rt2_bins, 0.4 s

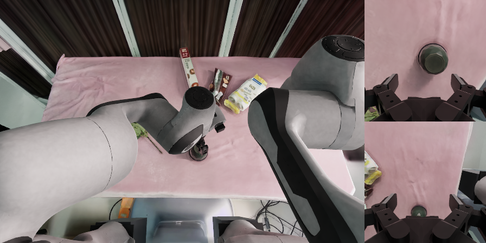R 331 -304 302, -1 -2 -100, -100 -5 1, 85. L 358 -86 134, 1 0 -100, -92 -39 -1, 85. Camera 119 -53 857, 40 2 -91, -2 -100 -3

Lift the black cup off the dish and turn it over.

0 128 128 128 128 128 128 0 128 128 128 128 128 128 0
